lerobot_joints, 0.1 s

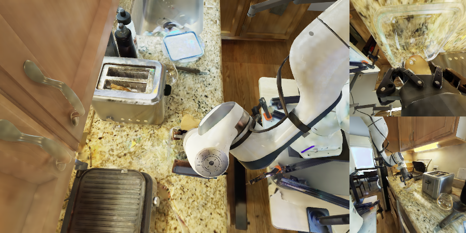R joints -12 6 36 -136 -44 123 148, 459 81 90, 8 -54 -84, 99 -2 11, 80. Camera 494 400 828, 4 -46 -89, -100 -9 0
{"j1.pos": -12.5, "j2.pos": 5.8, "j3.pos": 36.4, "j4.pos": -136.0, "j5.pos": -44.2, "j6.pos": 122.9, "j7.pos": 147.7, "grip.pos": 91}

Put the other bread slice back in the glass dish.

{"j1.pos": -11.8, "j2.pos": 11.1, "j3.pos": 35.3, "j4.pos": -135.5, "j5.pos": -48.1, "j6.pos": 124.9, "j7.pos": 151.7, "grip.pos": 92}
